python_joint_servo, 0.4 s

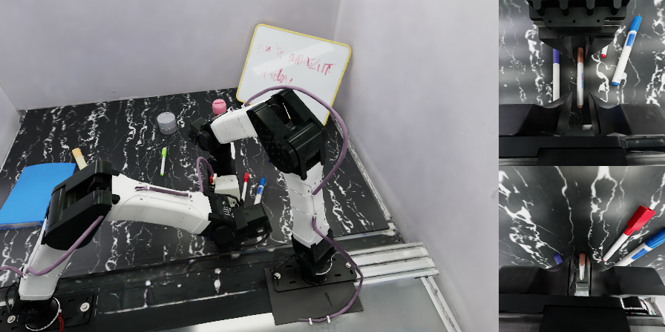R joints 35 106 67 -48 2 38, 248 -117 14, 7 -1 -100, -5 -100 1, 30. L joints -83 126 88 -42 -49 -74, 155 -114 19, 76 -3 -65, -4 -100 0, 35. Camera -304 -102 765, 66 -10 -75, -15 -99 0
right.servo_j([0.606, 1.853, 1.162, -0.831, 0.039, 0.667])
right.gripper.move(0.030)
left.servo_j([-1.446, 2.203, 1.542, -0.731, -0.860, -1.291])
left.gripper.move(0.035)

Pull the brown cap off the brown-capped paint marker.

right.gripper.move(0.000)
left.servo_j([-1.445, 2.196, 1.534, -0.725, -0.853, -1.280])
left.gripper.move(0.000)
